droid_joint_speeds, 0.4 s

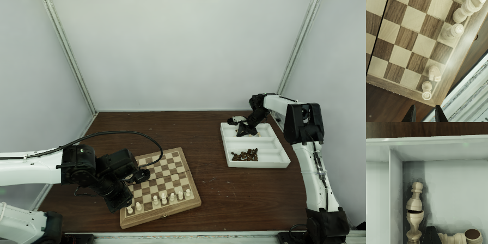R joints 3 145 125 -67 -28 -83, 493 -291 19, 1 47 -89, 100 -5 -1, 0. L joints -66 69 48 -56 -4 -14, 103 192 99, 14 -18 -97, -79 -61 0, 22. Camera -177 6 656, 78 0 -63, -1 -100 -1

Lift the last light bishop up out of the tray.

[0.00, 0.03, 0.07, -0.04, 0.00, 0.00, 1.00, 0.00, 0.00, 0.00, 0.00, 0.00, 0.00, 0.77]
